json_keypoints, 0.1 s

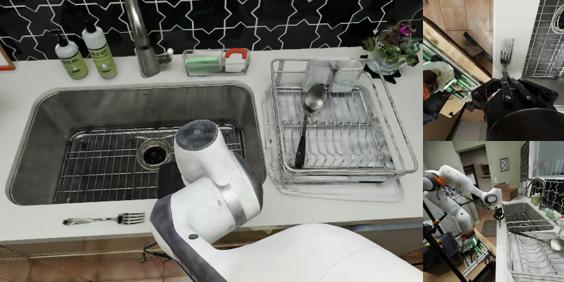R 294 -189 268, -8 -1 -100, 70 -71 -5, 5. Camera 134 -13 995, 35 -39 -85, -75 -66 -1
{"arm": {"points": [302.7, -188.5, 387.9, 285.1, -180.7, 268.9, 302.3, -198.2, 267.7]}}

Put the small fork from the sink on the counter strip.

{"arm": {"points": [308.2, -190.9, 385.7, 296.4, -184.1, 266.1, 310.4, -198.3, 265.6]}}
